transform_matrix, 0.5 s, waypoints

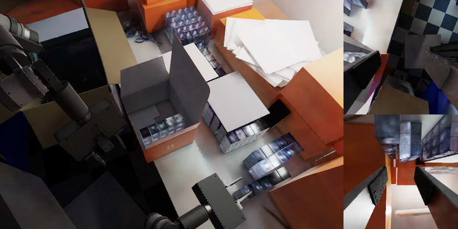R 521 -303 199, 90 -24 -37, 26 97 0, 43. L 281 43 326, 0 -35 -94, -100 0 0, 66. Camera 266 -227 958, 33 33 -89, 71 -70 0
right matrix: -0.359 0.259 0.897 0.521 0.095 0.966 -0.241 -0.303 -0.928 -0.001 -0.372 0.199; gripper: 0.043
left matrix: -0.002 -1.000 -0.002 0.281 -0.938 0.003 -0.346 0.043 0.346 0.001 -0.938 0.326; gripper: 0.066

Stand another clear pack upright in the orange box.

right matrix: -0.357 0.343 0.869 0.497 0.127 0.939 -0.319 -0.313 -0.925 -0.004 -0.379 0.116; gripper: 0.062
left matrix: 0.005 -1.000 0.002 0.284 -0.938 -0.005 -0.345 0.044 0.345 0.000 -0.938 0.325; gripper: 0.067
